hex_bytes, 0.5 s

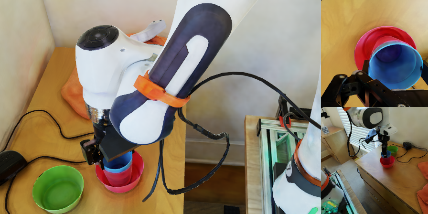R -103 676 461, 0 100 0, -83 0 -56, 77. Camera 774, 0 74 68, 100 0 0

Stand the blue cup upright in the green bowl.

8337CE75980080080051D
